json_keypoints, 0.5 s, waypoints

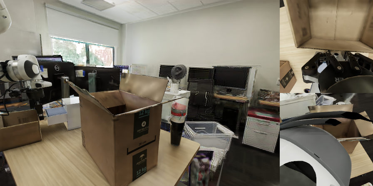R 410 282 87, 5 -13 -99, 27 96 -11, 41. Camera 129 -593 406, 81 56 -21, 57 -82 4
{"arm": {"points": [403.8, 297.1, 205.5, 401.4, 252.9, 90.0, 418.0, 311.0, 83.3]}}

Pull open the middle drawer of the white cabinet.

{"arm": {"points": [399.7, 289.8, 270.0, 395.7, 245.4, 154.5, 415.2, 302.6, 147.8]}}
